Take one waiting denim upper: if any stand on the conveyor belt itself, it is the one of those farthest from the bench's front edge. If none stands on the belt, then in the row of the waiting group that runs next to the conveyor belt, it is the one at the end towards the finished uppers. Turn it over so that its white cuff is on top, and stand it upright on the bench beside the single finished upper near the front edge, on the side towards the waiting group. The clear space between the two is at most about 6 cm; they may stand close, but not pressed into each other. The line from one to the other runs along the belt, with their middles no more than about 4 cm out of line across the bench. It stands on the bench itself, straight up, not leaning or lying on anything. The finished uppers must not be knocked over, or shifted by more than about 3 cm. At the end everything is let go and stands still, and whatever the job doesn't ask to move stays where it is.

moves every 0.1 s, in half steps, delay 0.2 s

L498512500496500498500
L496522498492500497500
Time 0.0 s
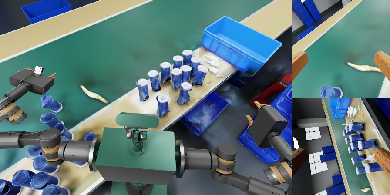C557 R619658338506538592494593463072e659679232 L373660392507539592594529480072e307668296

L490544497482498495500
L484564495471496492500e491528555
L478574495459492489500e506484502
L478578497449490489500
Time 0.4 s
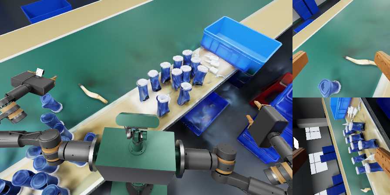C557 R619658338506538592494593463072e659679232 L370670391506552586595524480072e307667297

L466578500445484491500e536416472
L464582504441484492500e538420506
L466580504441484492500
L462574504446480495500
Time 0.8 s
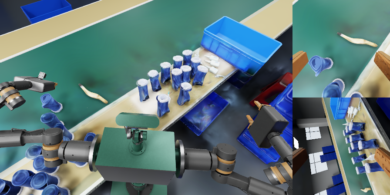C557 R619658338506538592494593463072e659679232 L364688391505583555598506483072e314653298

L460574509446480497500
L457574511446482497500
L447578517448482499500
L441584520452482501500
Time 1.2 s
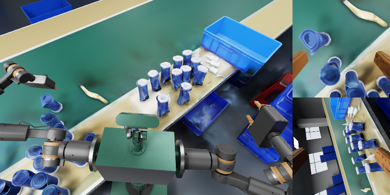C557 R619658338506538592494593463072e659679232 L354704393500598518600500497072e322641310

L432586528474490500500
L422586537492498499500
L434574530
L442558530
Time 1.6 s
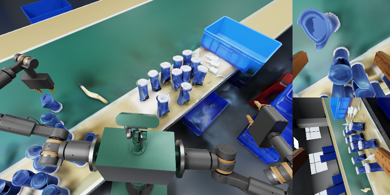C557 R619658338506538592494593463072e659679232 L338722400499600500600501502072e324642325

L461536521
L479520509
L492510504
hold
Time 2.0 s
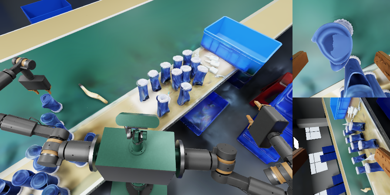C557 R619658338506538592494593463072e659679232 L330729404499600500600501502072e321648329

hold
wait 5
L494514496
L490528495
L494546494
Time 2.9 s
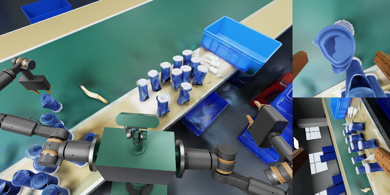C557 R619658338506538592494593463072e659679232 L330731404499600499600501503072e320650329

L496560496
L500556496
L500548498
L500538500
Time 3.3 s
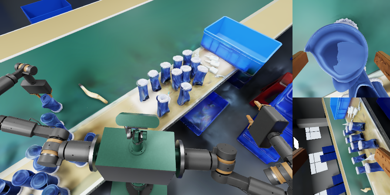C557 R619658338506538592494593463072e659679232 L329742403500600500600500503072e317655329

L502532498
L502516498500500500460
L500504500500500500460
L500500500500500500468
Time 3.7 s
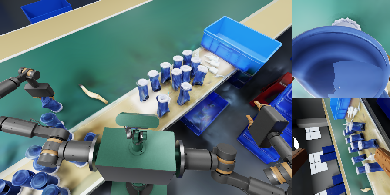C557 R619658338506538592494593463072e659679232 L329748403500600500600500502063e315657330

L500502500500500500477
L500500500500500500477
L500500500500500500477
hold
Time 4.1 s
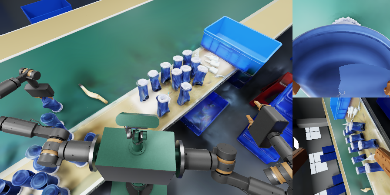C557 R619658338506538592494593463072e659679232 L329748403500600500600500502054e316657330

hold
R496502506 L500486500
R495506512 L500472500
R490514525500496500500 L504442502
R482518537502494500500 L506414502
R475526552502494502500 L543408511502502500490
R468532562502492502500 L579410517502504500490
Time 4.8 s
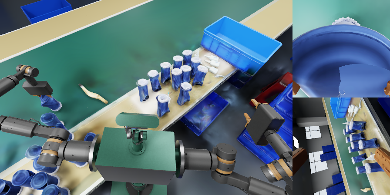C557 R616660343504537593495593464072e659677233 L330737403500600499600500502054e318652329

R460536569504488502500e510470525 L603440519510518493490
R457540573504486502500e506462528 L618474523515532487490
R450542571504484502500 L624484520517540485490
R452540571504484500500 L620486520521542485490
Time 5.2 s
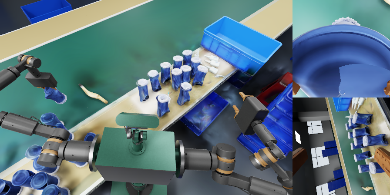C557 R606667360494531595497595468072e659668238 L355723408508599507599493485054e324644330

R450540569504484502500 L618488521525544484490
R448540567506484502500 L618488521529548484490
R444540566506482500500 L613486519533548486490
R440542568506480502500 L611488517535548488490
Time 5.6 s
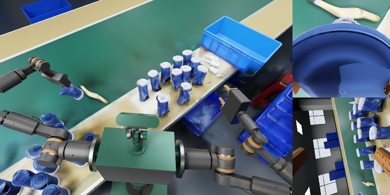C557 R596673375483526595500597474072e661657251 L381720413525594522586489450054e324646332

R434544568506478504500e548474651 L609488517537548490490
R432550568506478504500e530468656 L609488517542546491490
R432550566506480502500e510466656 L607488517544546493490
R432542562506480502500 L605490515546544495490
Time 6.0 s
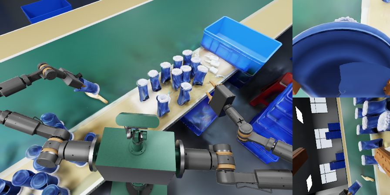C557 R582681389467519593502598481072e665649278 L406716417543582537561504421054e323650335

R432538558508480501500 L605490517550540497490
R433546556506482502500 L605490515550540499490
R429540555506484502500 L593492514546534501490
R458522531504490500500 L559498506530520500490
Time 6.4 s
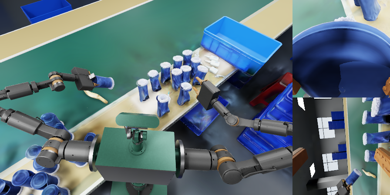C557 R569688401456513589503599487072e664645304 L427713421558566549537533413054e324652340

R458522529504490502500 L558500504528518500490
R469512524504494502500 L551496507526516502490
R456522527502490500500 L571500508534520504490
R435526544508486501500 L597492516552524503490
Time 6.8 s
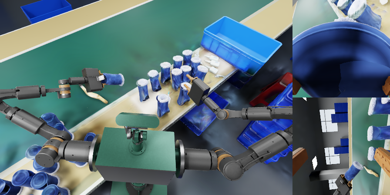C557 R558693409449509585502600491072e656645327 L442711423565552555522557421054e328661352

R425532551508486501500 L613492515556524504490
R423534547506486502500 L615508515553520507490
R425532543506488502500 L619500512552518505490
R428530539504490502500 L619500514553514507490
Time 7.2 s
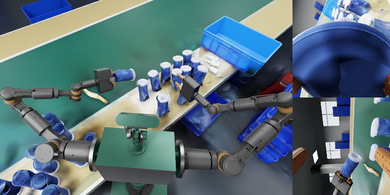C557 R545698418441504581502600496072e647648342 L462708427573531561509584447054e335678366

R442522530502492500500 L625498516549510507490
R453516523502494500500 L625496518547506507490
R469510514 L615494511538506506490
R482506507 L601492510528504504490
